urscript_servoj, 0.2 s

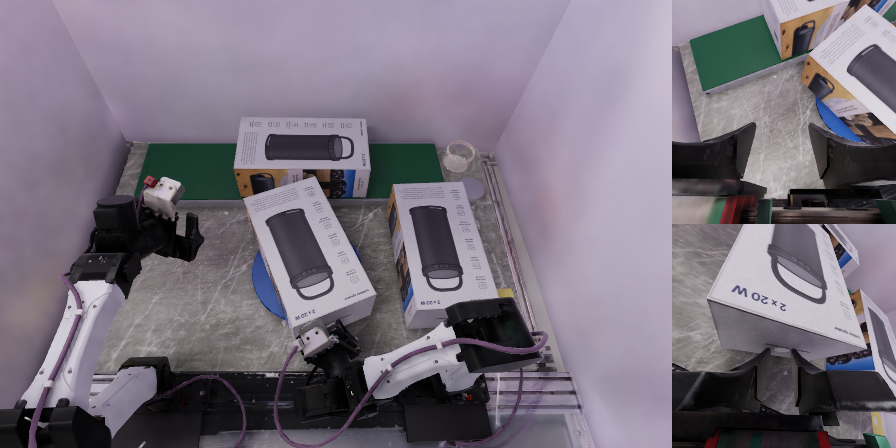R joints 100 87 36 -23 75 43, 114 -57 91, 94 25 -25, 34 -81 48, 35. L joints 1 55 47 -27 18 13, 295 262 201, 78 -31 -54, -37 -93 0, 85. Camera -184 -18 956, 55 -6 -83, -4 -100 5
servoj([1.7505, 1.5152, 0.6355, -0.4020, 1.3019, 0.7476]) # right
rq_move(150) # right
servoj([0.0147, 0.9606, 0.8248, -0.4790, 0.3180, 0.2233]) # left
rq_move(1) # left

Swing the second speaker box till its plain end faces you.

servoj([1.7528, 1.5244, 0.6466, -0.4335, 1.3149, 0.7644]) # right
rq_move(148) # right
